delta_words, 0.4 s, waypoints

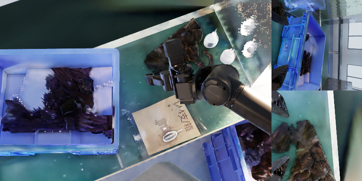R 97 1079 444, -16 82 54, 96 0 29, 92. L -260 911 29, -24 29 93, 96 -3 26, 92. Camera 1101, 0 95 32, 100 0 0

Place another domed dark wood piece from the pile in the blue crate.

R right 1 down 21 near 4 tipaway 0 close 31
